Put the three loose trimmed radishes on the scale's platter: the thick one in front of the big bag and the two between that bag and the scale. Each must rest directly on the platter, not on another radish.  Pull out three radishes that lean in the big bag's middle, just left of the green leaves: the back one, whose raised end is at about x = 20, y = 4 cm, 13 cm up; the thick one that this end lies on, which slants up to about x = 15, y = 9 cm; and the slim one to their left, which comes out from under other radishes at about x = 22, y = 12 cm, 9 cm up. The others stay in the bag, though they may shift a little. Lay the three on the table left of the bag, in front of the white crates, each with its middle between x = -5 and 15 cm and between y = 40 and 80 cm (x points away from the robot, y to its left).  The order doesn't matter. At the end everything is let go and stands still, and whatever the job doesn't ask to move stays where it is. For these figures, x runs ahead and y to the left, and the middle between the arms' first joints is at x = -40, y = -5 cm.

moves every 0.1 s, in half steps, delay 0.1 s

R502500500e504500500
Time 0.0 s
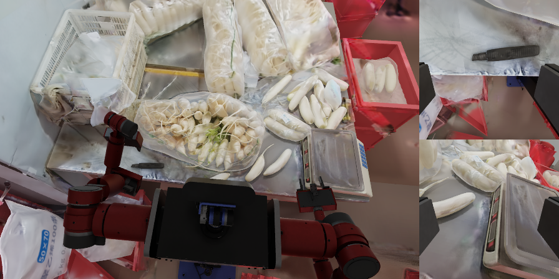C563 R624781341510535593595469501077e610751207 L409781381501600503599499488077e401760335

R506500499500498500500e518496496
R514500497500494500500e536492495
R520498494502490498500e554484493
R524498494500488498500e570478492
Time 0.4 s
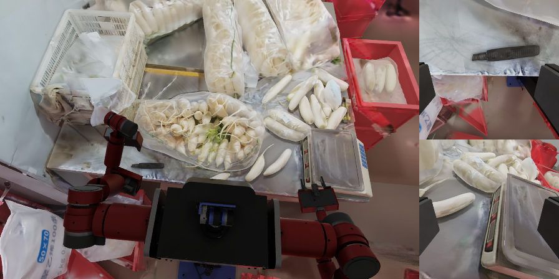C563 R625781340507534594595469504077e615750207 L409781381501600503599499488077e401760335

R530498493498484498500e584472496
R532494495498480500500e594462499
R532492495496478500500e603452505
R532490495492476501500e608442512
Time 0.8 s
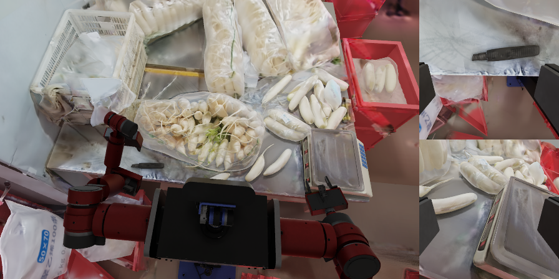C563 R631780339495535594594470516077e633743206 L409781381501600503599499488077e401760335

R532488495488476499500e610432522
R528484497484474499500e609422530
R522482500480472502500e606416542
R524480502478474500500e597410551
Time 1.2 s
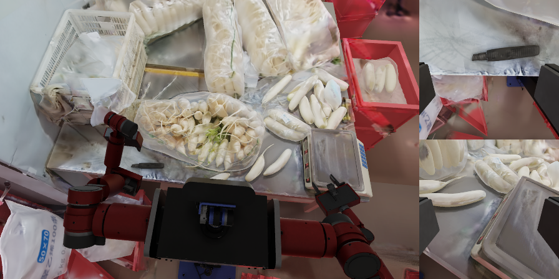C563 R636777338477543587590476536077e655728211 L409781381501600503599499488077e401760335

R520478502476474498500e588404560
R514478503472476499500e579402569
R513476505470480497500e565402576
R509476507469482495500e554406579
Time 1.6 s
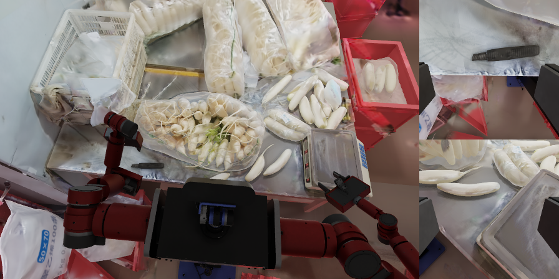C563 R639772338462558572583487555077e672709224 L409781381501600503599499488077e401760335

R505476508469484495500e542410583
R501476508469486493500e530418582
R499478508471490491500e519426577
R497478510477492490500e510434569
